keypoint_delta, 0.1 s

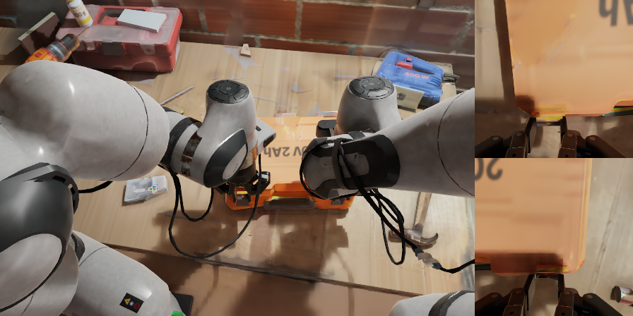R 178 826 400, 0 100 -5, 100 0 -1, 31. L -53 827 404, 0 100 -6, 100 0 -4, 32. Camera 915, -7 85 53, 100 8 0

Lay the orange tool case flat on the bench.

R504516495529500500468501499 L506506502468500501532500499
